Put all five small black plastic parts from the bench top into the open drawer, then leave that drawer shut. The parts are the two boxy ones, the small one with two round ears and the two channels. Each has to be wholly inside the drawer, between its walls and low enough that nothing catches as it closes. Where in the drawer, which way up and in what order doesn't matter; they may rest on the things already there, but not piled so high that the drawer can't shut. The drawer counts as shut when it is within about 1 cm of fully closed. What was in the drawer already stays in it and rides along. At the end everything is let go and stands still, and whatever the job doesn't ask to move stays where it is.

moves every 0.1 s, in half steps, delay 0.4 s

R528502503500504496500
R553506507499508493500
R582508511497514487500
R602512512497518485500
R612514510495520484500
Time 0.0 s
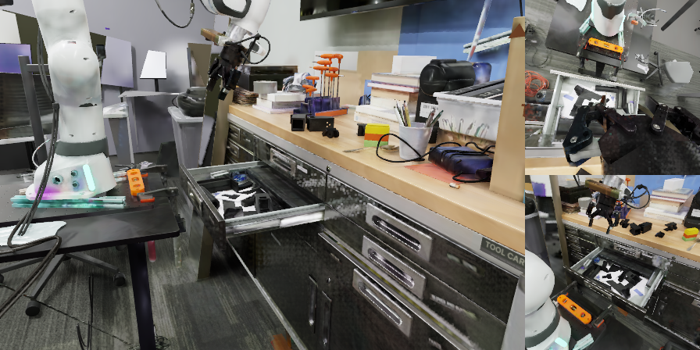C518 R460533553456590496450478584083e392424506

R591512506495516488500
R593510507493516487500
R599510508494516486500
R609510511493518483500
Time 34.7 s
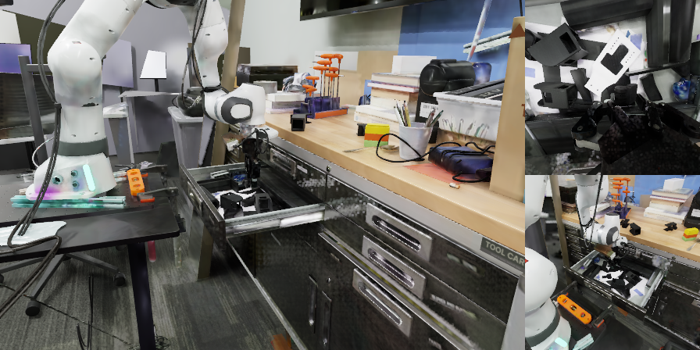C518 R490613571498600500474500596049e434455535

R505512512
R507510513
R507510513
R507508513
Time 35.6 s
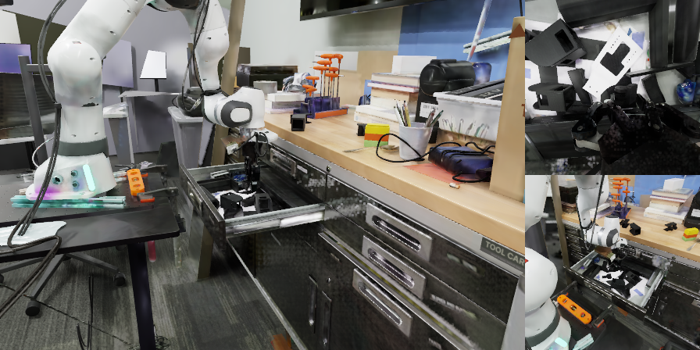C518 R490616571499600499473500596049e435457536

hold
hold
hold
hold
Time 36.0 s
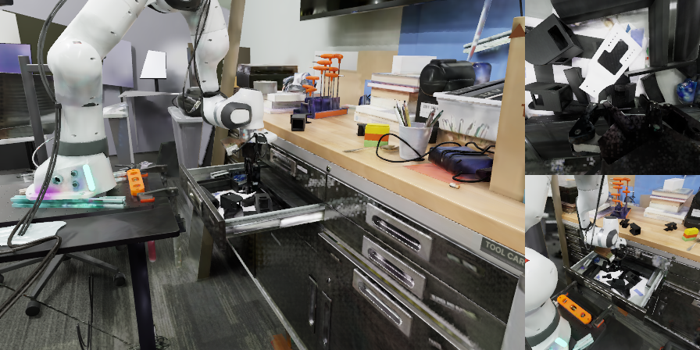C518 R490617572500600500473500596063e436458536

R496500498
R496500498
R496500498
R496500498
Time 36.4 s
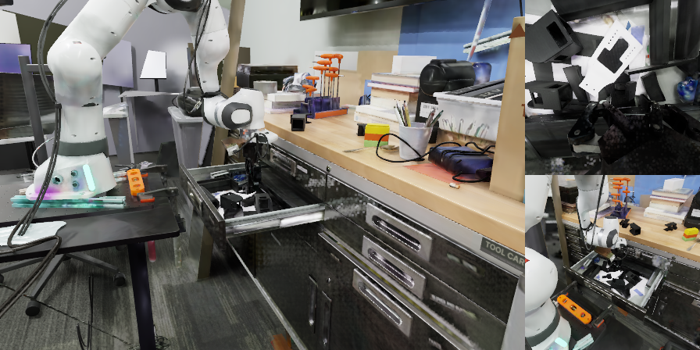C518 R491617572500600500473500596064e435457536

R496500498
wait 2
R496472498
R496446498
R498400499
R496360500
R490328497502496501500
R483314494502492501500
R476360490502492501500
R478364491502488501500
R483366494502484501500
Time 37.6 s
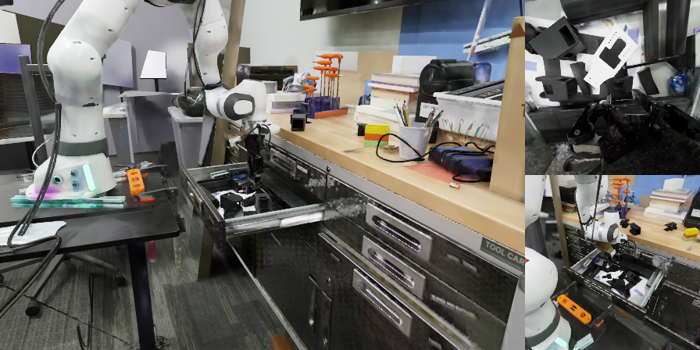C518 R493604573500600499474501596064e431451533

R498354504502482501520
R513342514502482501520
R537344528502482501518
R557352543502482501509
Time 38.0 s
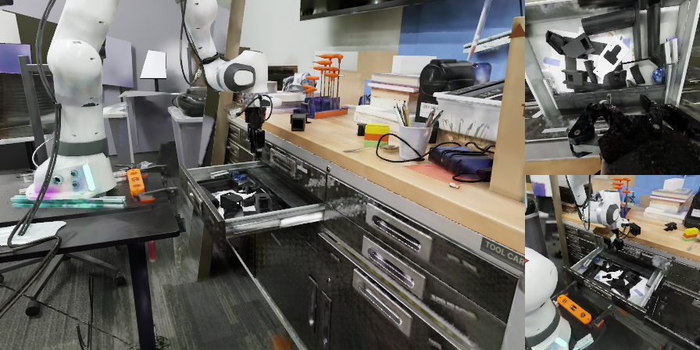C518 R493585573501600499472501596064e421440527

R568386551502482501500
R572418553502484501500
R573444555503484504500
R558472545503486504500
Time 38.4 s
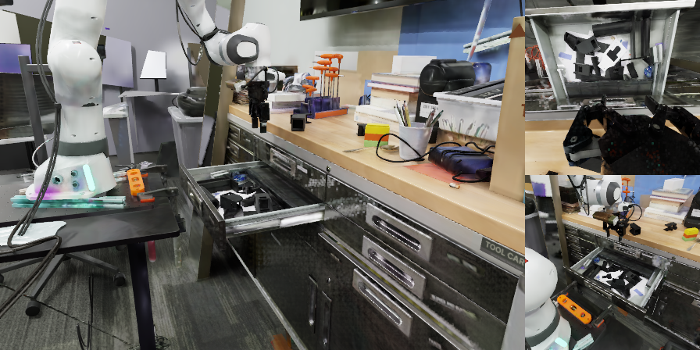C518 R497563575501600499467501594083e414434521

R564484551502486505500
R570490556503486504500
R580488563503486504500
R567490557503486504500
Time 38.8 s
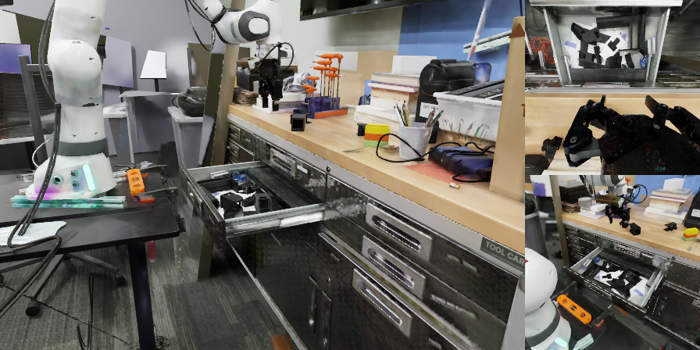C518 R507548581502600499463501593083e414434521

R569494558503486504500
R569498558503486504500
R567498557503486504500
R562500554503486504500
